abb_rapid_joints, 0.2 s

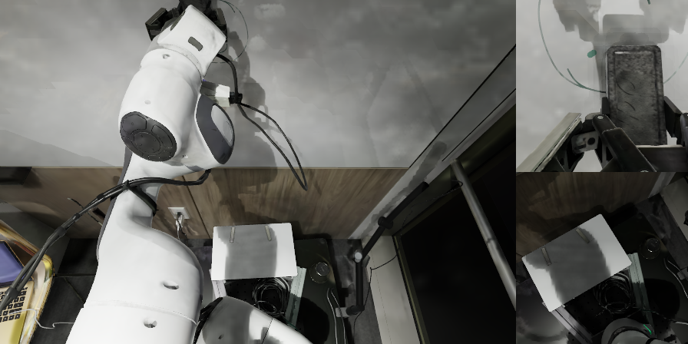R joints -29 -40 32 -135 -5 185 24, 557 114 773, 100 -6 -5, 6 100 -1, 51. Camera -2 6 1054, 54 -1 -84, -2 -100 0
MoveAbsJ [-29.0,-40.0,32.4,-134.6,-4.7,185.4,23.6], vmax, fine, tool0;
g_MoveTo 50.6;

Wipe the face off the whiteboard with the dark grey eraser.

MoveAbsJ [-25.1,-41.5,28.9,-135.6,-5.0,183.4,22.4], vmax, fine, tool0;
g_MoveTo 10.7;
